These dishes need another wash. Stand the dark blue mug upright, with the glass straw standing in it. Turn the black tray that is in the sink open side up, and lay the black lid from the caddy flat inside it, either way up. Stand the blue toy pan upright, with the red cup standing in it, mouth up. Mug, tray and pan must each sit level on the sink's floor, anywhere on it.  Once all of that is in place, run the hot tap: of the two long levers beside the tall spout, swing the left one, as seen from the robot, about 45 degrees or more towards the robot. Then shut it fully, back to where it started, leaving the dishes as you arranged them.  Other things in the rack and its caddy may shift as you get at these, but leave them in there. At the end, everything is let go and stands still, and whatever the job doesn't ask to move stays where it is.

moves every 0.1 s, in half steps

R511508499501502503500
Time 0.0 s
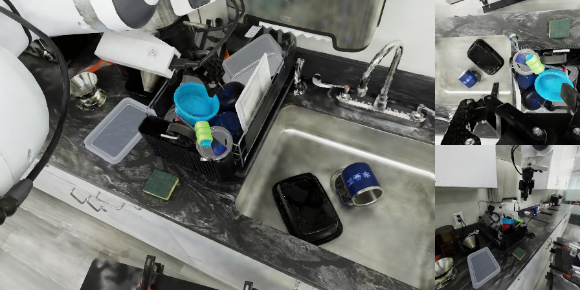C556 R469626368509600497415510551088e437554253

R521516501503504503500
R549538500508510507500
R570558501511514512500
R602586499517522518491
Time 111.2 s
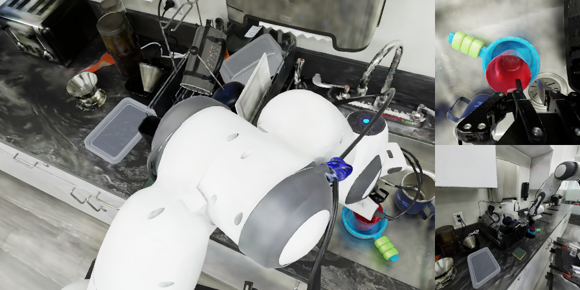C556 R559730353514599498426512566030e488584300

R408334477496500480509
R393326472498500476512
R382322468498500474505
R374326472502500475510
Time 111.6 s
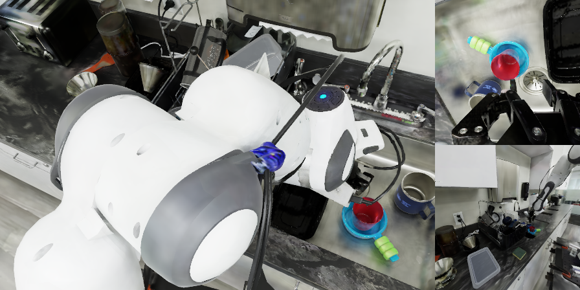C556 R546706352527596496427523564043e470567291

R371332475504500476506
R364344489510496478513
R360354501514494477507
R351370516520490479515
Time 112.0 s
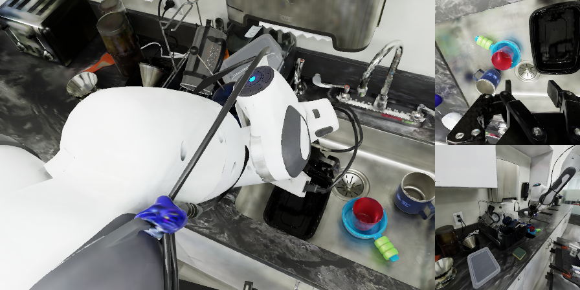C556 R527684352539592501428529563058e453556271

R344382531524486481509
R338390540527484482515
R336394545528482480508
R336400545528482480513
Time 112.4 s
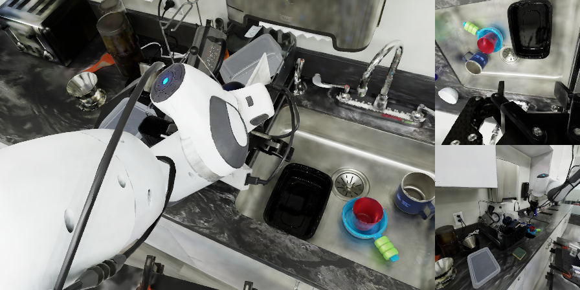C556 R503669359546587516425529559074e441554252

R336404545530482481508
R336424545529480483512
R335442543531478483507
R333476538530476485506
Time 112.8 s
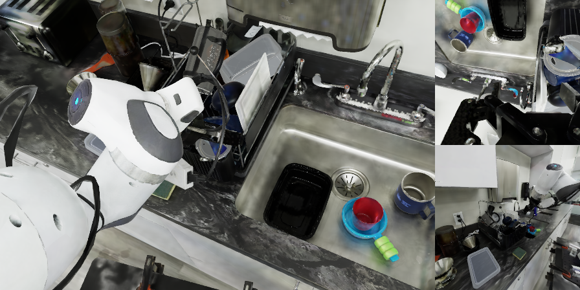C556 R478659365552578533421529554087e433556240

R329502536530474487500
R334532540528474493500
R342552543525474496500
R368558546519480500500
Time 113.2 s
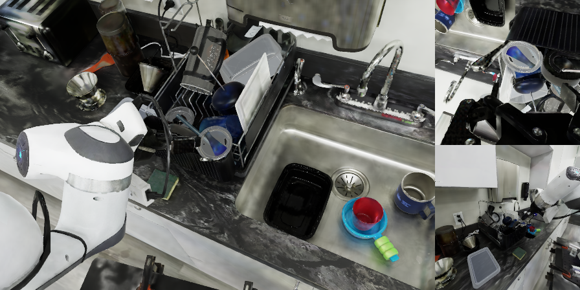C556 R455664368554568550418530548088e428557239

R392562550513484505500
R422552549508490509500
R441540554504494512500
R457522551502496511500
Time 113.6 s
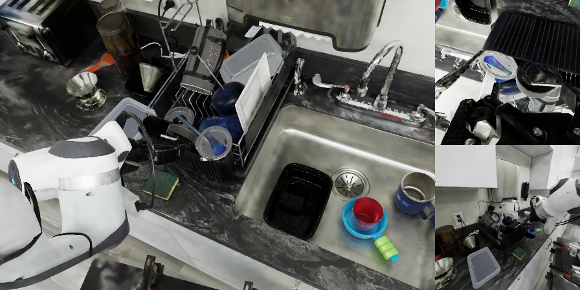C556 R446671370552565555416530545088e426555246

R468510544502498511500
R472502539501498509500
R476498534501498509500
R476494532502498507500
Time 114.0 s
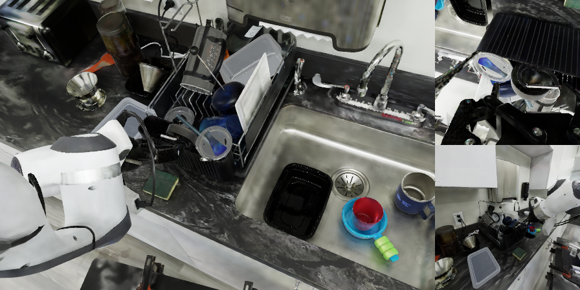C556 R446673371552566555415529545088e427555250

R477494530502498507500
R478498526502498507500
R483502518500498506500
R490504509
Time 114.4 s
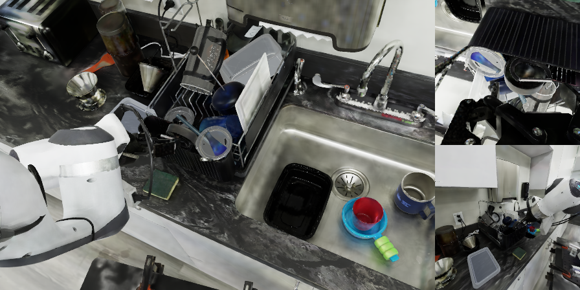C556 R443672375550567556415526545088e428555252

R495504502
hold
hold
R503496497
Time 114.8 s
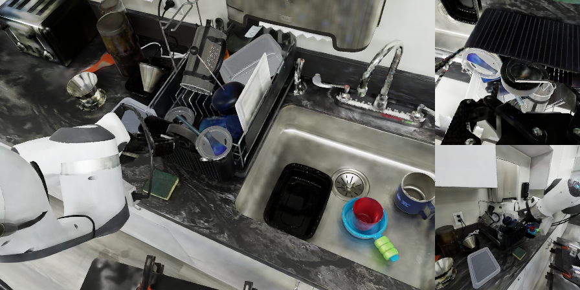C556 R442673375549568555414525544088e428554253

R503496497
R503496497
R503496497
R503496497
R503496497
R503496497
R501498496
R501498496
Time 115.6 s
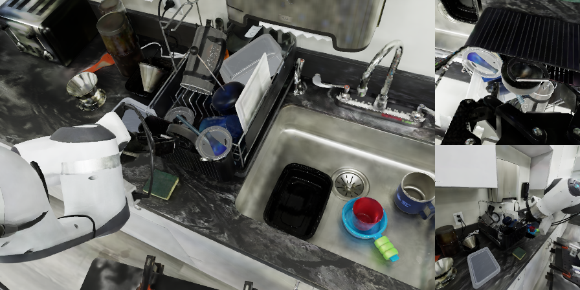C556 R443672375549567556414525545088e428554253

R502500494
R501500496
R501502496
hold
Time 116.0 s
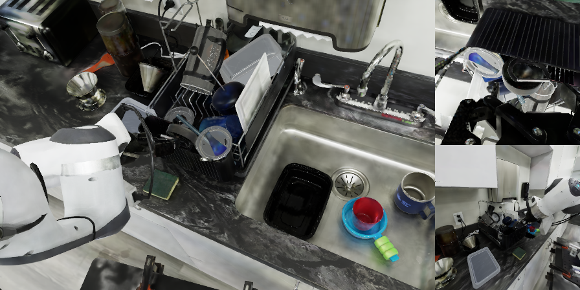C556 R443672375549567556414525545088e428554253

hold
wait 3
R506508508503500499500
R514516515505500498500
R529534531507500498500
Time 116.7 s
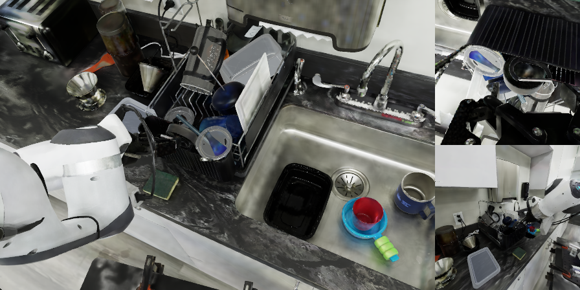C556 R444672375549565558414527543088e429554254

R540552543506502500500
R537560551
R531558557501506503500
R518546553501506504500
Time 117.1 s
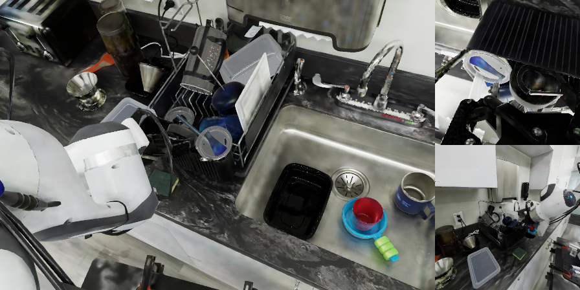C556 R450678378549564559414527543088e432554263

R510534546501506503500
R505522535503504503500
R504512527504504501500
R501508522504504501500
